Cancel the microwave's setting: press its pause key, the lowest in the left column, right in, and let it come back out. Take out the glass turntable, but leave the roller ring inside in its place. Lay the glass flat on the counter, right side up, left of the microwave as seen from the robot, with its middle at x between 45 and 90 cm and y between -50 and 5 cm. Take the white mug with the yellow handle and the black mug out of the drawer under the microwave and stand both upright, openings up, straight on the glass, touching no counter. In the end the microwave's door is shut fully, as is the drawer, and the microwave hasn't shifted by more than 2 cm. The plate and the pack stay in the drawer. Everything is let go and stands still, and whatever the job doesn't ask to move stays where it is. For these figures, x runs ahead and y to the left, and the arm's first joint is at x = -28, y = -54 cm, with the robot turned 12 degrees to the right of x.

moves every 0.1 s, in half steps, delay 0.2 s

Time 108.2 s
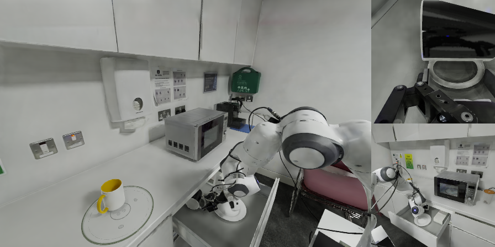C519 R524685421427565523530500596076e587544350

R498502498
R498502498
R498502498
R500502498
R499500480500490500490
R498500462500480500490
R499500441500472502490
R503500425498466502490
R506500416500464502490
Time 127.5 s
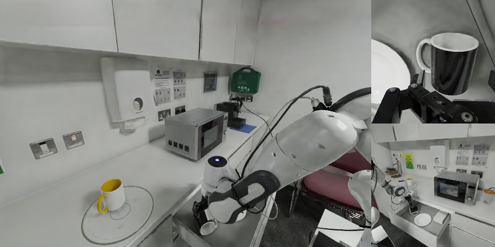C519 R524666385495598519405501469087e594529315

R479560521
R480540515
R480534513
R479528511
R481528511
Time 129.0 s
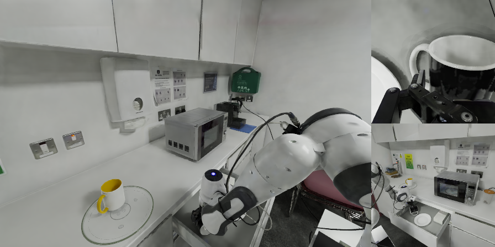C519 R523681389496598520405502469087e585540319

R489508506
R493506505
R496504503
hold
hold
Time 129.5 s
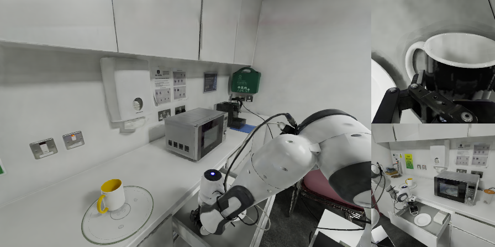C519 R521682390495598519405501469087e584541320

hold
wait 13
R502498498500500500460
R502498498500500500460
R502498500500500500460
R502498500500500500460
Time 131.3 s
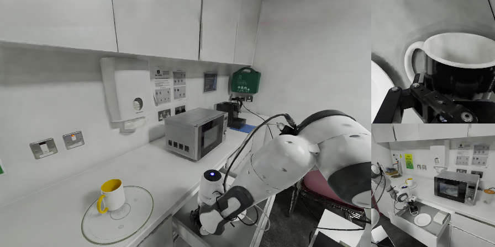C519 R521682390495598519405501469080e584541320

R502498500500500500460
R502498500500500500460
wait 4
R508480497
R511460494
R517432489
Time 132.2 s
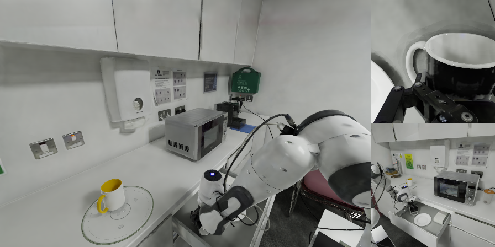C519 R521682390495598519405501469080e585540319

R520408483
R523388476
R526378470
R521366463493502497490
R514358457493502497490
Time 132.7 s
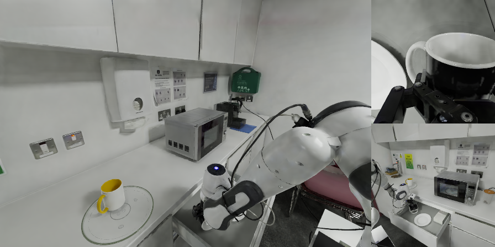C519 R524669389494597522405501468080e592532315

R503354451496502499490
R495352450
R491352451
R487352453496504499490
R485352456496504499490
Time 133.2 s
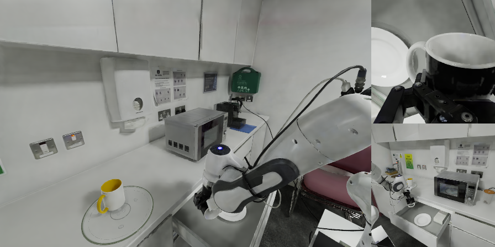C519 R524644382494598521406502467080e608519311

R482348460496506501490
R479354465
R475358471
R479396483
R481428497
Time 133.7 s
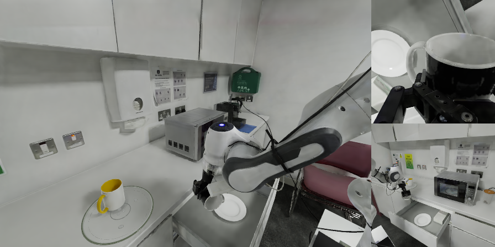C519 R522621373495598518406501467080e623511313

R485454508504504499490
R486462514506504499490
R484462517508504501490
R482460517508504501490
R484464513506504501490
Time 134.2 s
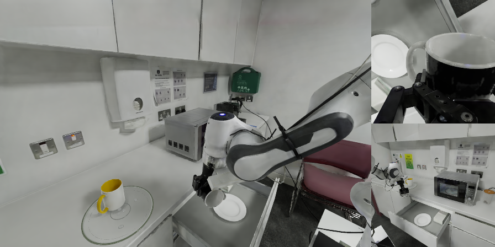C519 R522617371495599516406500467080e627508316

R487474508
R492486503
R498496500
hold
R502504500
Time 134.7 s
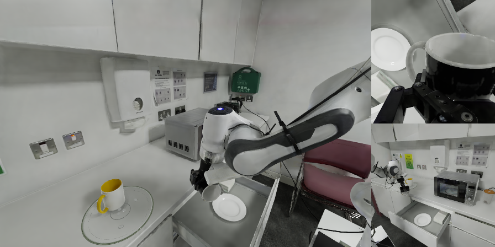C519 R520612373495598519405501469080e628508317

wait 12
R496498499e497500496
R491498495498502502490e497502494
R482494490497502505490e493502493
R469490484493506509490e490504489
R454486477488508514490e485506484
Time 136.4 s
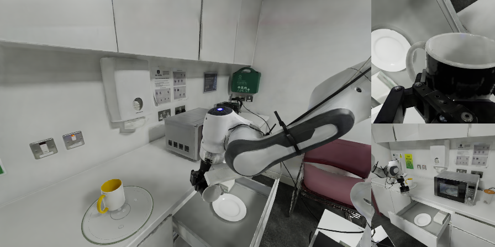C519 R520613372495598519405501468080e627508317

R439482469485512518490e479510479
R430480466483512523490e474512474
R422480463483512523490e467516469
R413484460481512525490e460520465
R407488457480514525490e452524465
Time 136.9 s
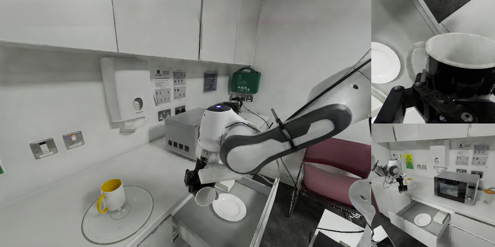C519 R511611365486599509404489476080e625509316

R400494456476516526490e444528466
R394500457474516526490e439532469
R391508458472518528490e433534474
R387514460470520529490e430538480
R385522461466522529490e425542487
